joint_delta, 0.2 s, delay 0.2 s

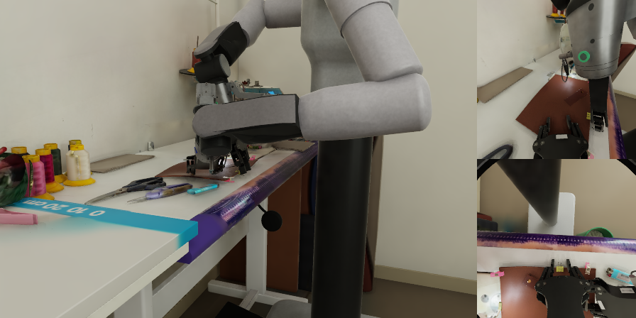R joints 88 -3 -122 -83 16 -16 61, 227 77 20, -31 -2 -95, -5 100 0, 31. L joints 29 22 -6 -108 2 5 -58, 312 134 17, 44 -75 -49, -86 -50 -1, 44. Camera -122 987 224, 37 -91 -19, -93 -37 0

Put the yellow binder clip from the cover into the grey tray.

R483506510508485499509499 L501501501501501504499500
